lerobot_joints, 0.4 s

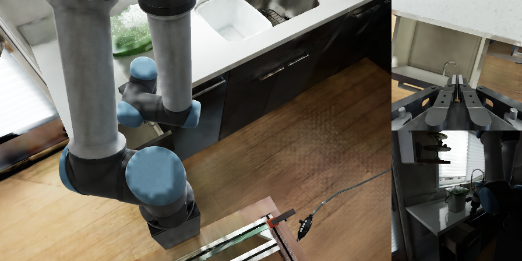R joints -216 -60 151 -182 -80 -58, 355 -36 52, 12 13 -98, 38 -92 -8, 2. Camera -204 0 849, 47 -20 -86, -41 -91 -1
{"j1.pos": -215.6, "j2.pos": -60.0, "j3.pos": 151.2, "j4.pos": -182.3, "j5.pos": -80.0, "j6.pos": -57.6, "grip.pos": 2}

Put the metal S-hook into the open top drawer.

{"j1.pos": -208.0, "j2.pos": -41.2, "j3.pos": 147.1, "j4.pos": -203.6, "j5.pos": -81.3, "j6.pos": -42.8, "grip.pos": 0}
